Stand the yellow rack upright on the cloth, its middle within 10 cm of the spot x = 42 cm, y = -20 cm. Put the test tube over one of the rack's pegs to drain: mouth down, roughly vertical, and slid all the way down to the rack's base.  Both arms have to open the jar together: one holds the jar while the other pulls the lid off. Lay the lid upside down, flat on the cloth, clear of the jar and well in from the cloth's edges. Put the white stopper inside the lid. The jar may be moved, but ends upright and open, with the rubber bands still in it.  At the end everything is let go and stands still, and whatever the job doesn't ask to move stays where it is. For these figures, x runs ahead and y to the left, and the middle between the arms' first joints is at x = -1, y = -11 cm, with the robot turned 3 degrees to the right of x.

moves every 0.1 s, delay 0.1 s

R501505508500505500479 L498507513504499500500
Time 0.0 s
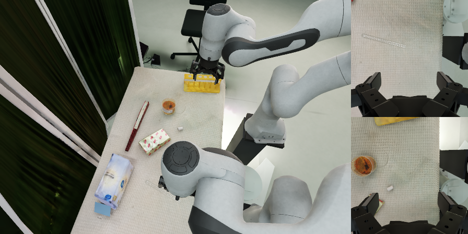C559 R536672400500600500597500475085e651589370 L507674281504600501597497476085e619588250

R502511516500509500479 L497514527507498499500
R503514520500511500481 L496519534509498499500
R503519524500514500500 L496526541510498498500
R503523525500515499500 L496530544511498497500
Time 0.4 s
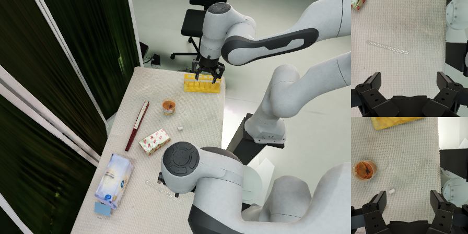C559 R537673403499600500595501468064e651589369 L506676286503600507597499477085e618588249

R503526527500517499500 L496531547512497497500
R502523522500513499500 L497527538510497497500
R502523523500513499500 L496526538510497497500
R502523524500514498500 L496526539511497497500
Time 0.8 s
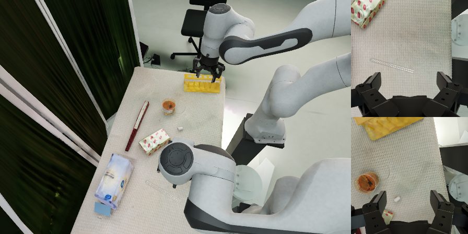C559 R538678410499600499589501455064e648588368 L505682298504598518598500478085e611585249

R502524527501516498500 L495527543512497497500
R502521523501513498500 L497525535510498497500
R502522524501513498500 L497526535510498498500
R503523525501514498500 L496527537511498498500
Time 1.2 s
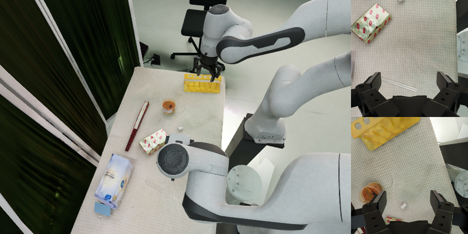C559 R539682415499600499583501443064e645586368 L504688310504596529598501482085e604583250

R503524527501516499500 L495528541513498498500
R503522523501513498500 L496526534510499498500
R504522523501513498500 L496527534510499498500
R503522524501514498500 L494528536510499498500
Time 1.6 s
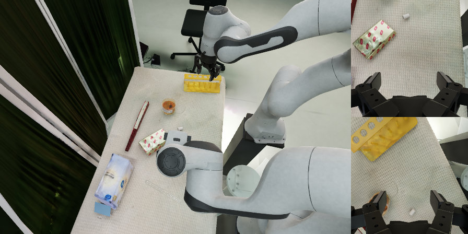C559 R540686421498600499574501433064e641585368 L503693321505591540599502485085e596581252

R504524527501516498500 L493528541512498498500
R503521523501513498500 L493524534509499498500
R504522524501513498500 L491525536509499499500
R504523524501514498500 L489526539510498499500
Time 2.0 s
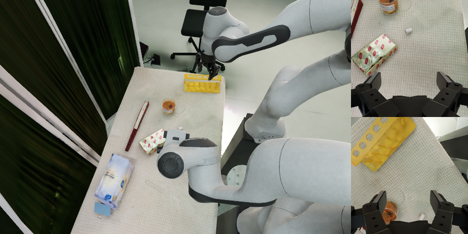C559 R540690427499600499564501423064e636584370 L503699331505586551599502487085e587581257

R504524526501515498500 L489527543511498499500
R504521523500513498500 L490526535508499499500
R504522523500513498500 L489527535508499499500
R503522525500514498500 L488527538509498499500
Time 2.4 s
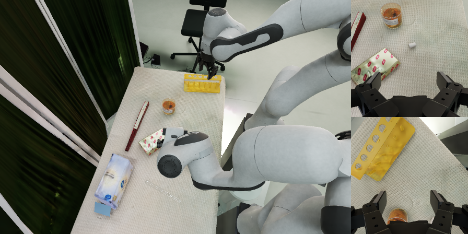C559 R542695433499600499553500416064e632582372 L502705342505579561599502489085e578581264

R502523527501515498500 L487529542511497499500
R502520524501513498500 L490526535508498499500
R502520525501513498500 L491527538509499499500
R501521527500514498500 L492527542510499499500
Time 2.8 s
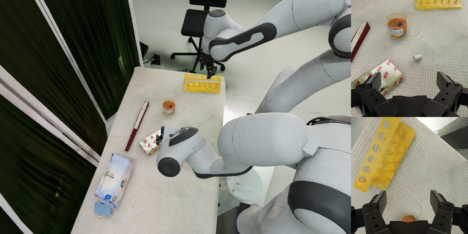C559 R543699439498600499542500409064e627581374 L500711352504573569600502492085e569584272

R502522529500515498500 L492527546512499499500
R501520526500513498500 L493525539509499499500
R501521526500513498500 L493527540509499499500
R501522527500514498500 L492527542511499499500
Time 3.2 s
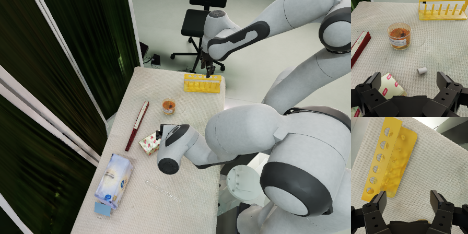C559 R544703445498600499529500404064e623581378 L498716363503565576600502494085e561588280

R501523529500515498500 L492528546512498499500
R501520525500513498500 L493525538510499499500
R501521526500513498500 L492527539509499499500
R501522526500514498500 L492526540510498499500
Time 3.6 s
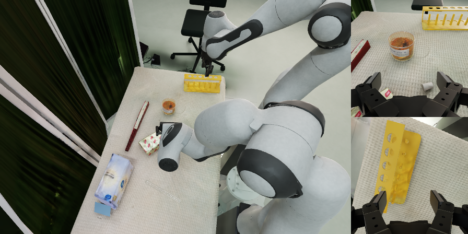C559 R545707451498600500517500401064e617581382 L497722374502556583600501496085e554593288

R501522526500514498500 L491525540510498499500
R501521525500513498500 L493524537510498499500
R500517519500509498500 L494520527507499500500
R500515517500508499500 L494518523506499500500
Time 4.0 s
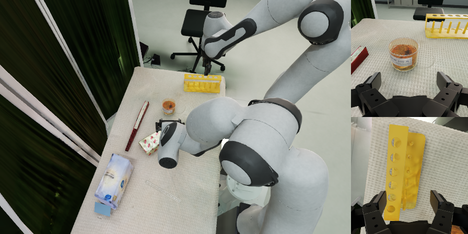C559 R546711457499600500504500400064e613581386 L496727384502548588600500498085e548599294

R499514514500507499500 L494514520505499500500
R500513513500507499500 L495512519505499500500
R500512512500506499500 L496511517505499501500
R499512512500505499500 L497511515504499501500
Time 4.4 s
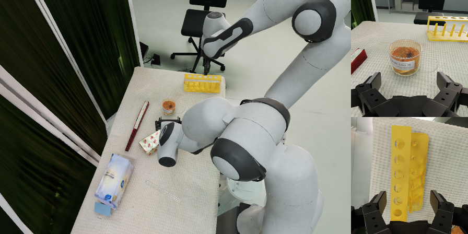C559 R546713459499600500499500400064e610581389 L495730389501544590600499499085e545603297

R499511511500505499500 L497511514504499500500
R499511511500505499500 L497511514504499500500
R499511511500505499500 L497510514504499500500
R500511510500504500500 L497510512503499501500
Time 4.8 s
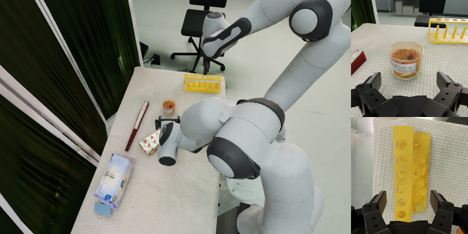C559 R546714461500600500495500400064e609582390 L495731392501542591600499499085e544606299

R499510508500503500500 L497509509
R499509506 L498507507
R499508505 L498506505
R499507505 L499505505
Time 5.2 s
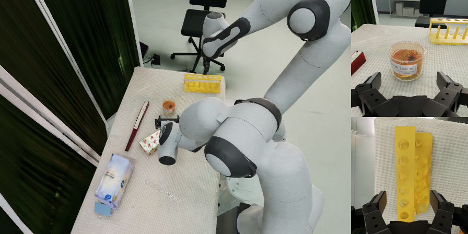C559 R546715462500600500494500400064e608582391 L494732393501541591600500500085e543607300

R499507505 L499505504
R499507504 L500504503
R498506503 L499503501
R498503501
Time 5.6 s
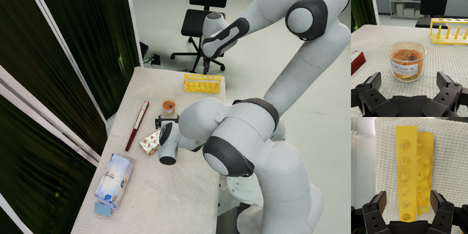C559 R547716463500600500493500400064e607582392 L494733394500540592600500500085e542608301

R498501500
R499499499 L500498499
R499498498 L500498499
R499498498 L500498499
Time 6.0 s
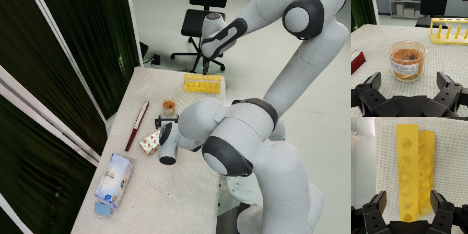C559 R546717464500600500492500400064e606583393 L494734395500540592600500500085e542609301

R500498498 L500498499
R500498498 L500498499
R500498498 L500498499
R500498498 L500498499
R500498498 L500498499
R500498498 L500498499
R501498498 L500498499
R501498499 L501498499
R501498499 L501498499
R501498499 L501498499
R501498499
R501498499
R501498499 L502500499
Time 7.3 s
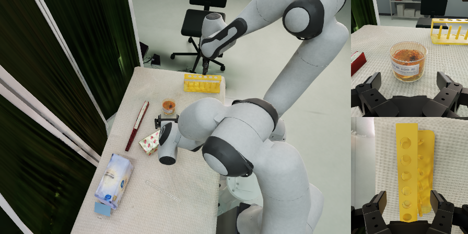C559 R546717464500600500492500400064e606583393 L493733395500539592600500500085e542609301

R501499498 L502501499
R501500498 L502501499
R502500498 L502501499
R502501498 L502500499
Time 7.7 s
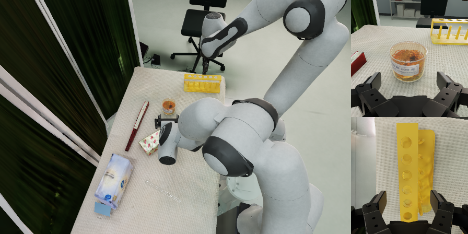C559 R546717464500600500492500400064e606582393 L494733395500539592600500500085e542608301

R502501498
R501500498
hold
hold
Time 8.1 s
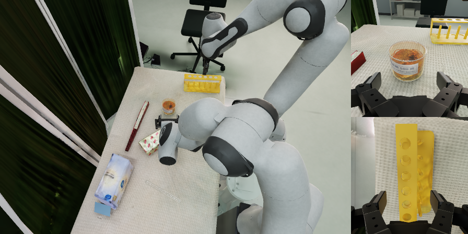C559 R546717463500600500492500400064e606582393 L494733394500540592600500500085e542609301

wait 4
R500511501 L499507509
R500522501 L498513518
R499532502 L497519526
R497541505500498500500 L495526533
R496542507 L493531538
R495540508 L492533539
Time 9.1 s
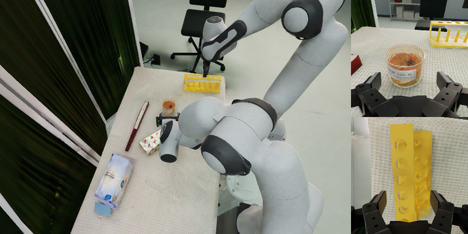C559 R547722462499600499491499400064e605583394 L495734399501538593600499500085e541610303

R495531509501497499500 L492529532
R495527509501497499500 L492524528
R494525510501497500500 L491520525
R494521510501497500500 L492516519
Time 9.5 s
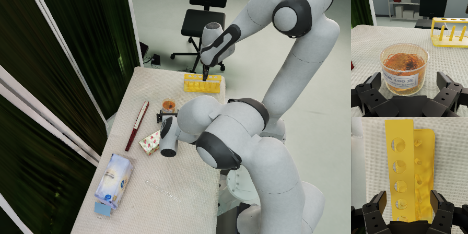C559 R547729461500600499491499400064e600585398 L495739407501538593600499499085e539616307

R494518510501497500500 L492514519
R494515509501497500500 L494514519
R494513509501497500500 L494514519
R494512509501497500500 L495514516
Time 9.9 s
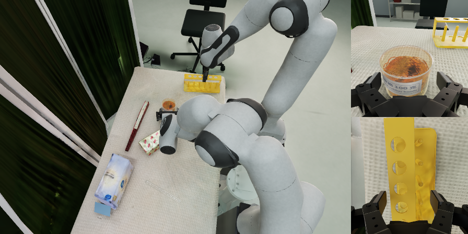C559 R547730461500600499491499400064e598585400 L494739410501538593600500499085e539618309

R494512509500497500500 L495514516
R495511508500497500500 L495514516
R496510507 L495514517
R497507504 L495515517
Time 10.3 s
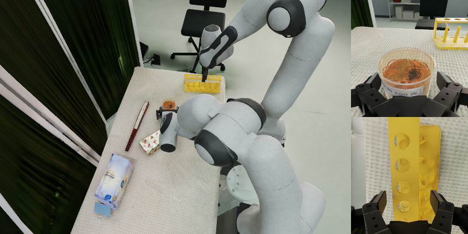C559 R546732463500600500493500400064e597586401 L494740413501538593600501499085e539619310

R499503502 L495515515498498498500
L496514512
R500497499 L496514509
R501496498 L496513508
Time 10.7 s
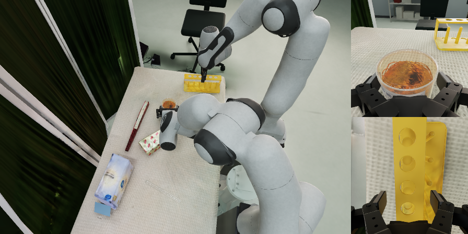C559 R545734464501600500494500400064e594588403 L494740415500537593600501499085e539621311

R501496498 L495512508
R501496498 L495512508
R501496498 L496511507
R501496498 L497508505
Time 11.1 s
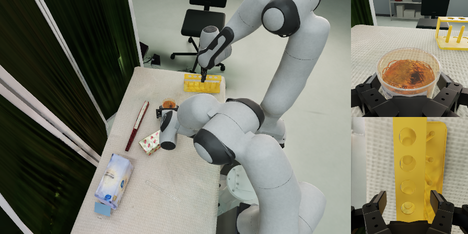C559 R545734464500600500494500400064e594588403 L494742416500538592600500500085e539622312

R501496498 L498505503
R502496498 L498501500
R502497498 L498499498
R502497498 L499497498
